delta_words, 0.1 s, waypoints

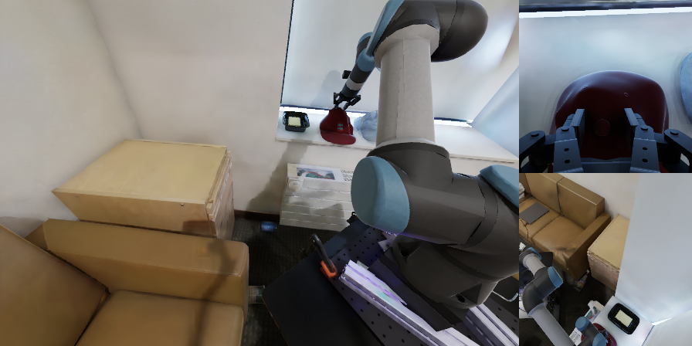R 456 319 972, 8 85 52, 99 0 -15, 36. Camera 500, 3 64 77, 100 -5 0

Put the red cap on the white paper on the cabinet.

R left 2 down 1 away 2 tipaway 0 close 1
